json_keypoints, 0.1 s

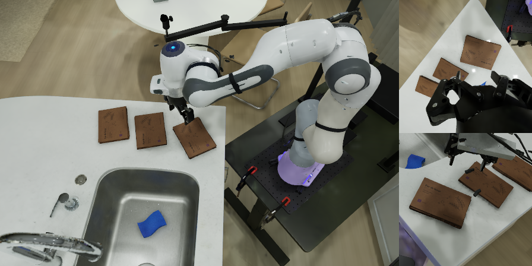R 354 -373 155, -1 -3 -100, -10 99 -3, 88. Camera 681 196 1039, -33 -44 -84, -81 59 1
{"arm": {"points": [355.7, -369.1, 274.9, 359.2, -426.0, 156.4, 348.7, -319.0, 153.5]}}

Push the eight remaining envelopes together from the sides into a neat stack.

{"arm": {"points": [369.1, -394.0, 291.8, 361.1, -447.3, 171.9, 377.2, -341.0, 171.8]}}
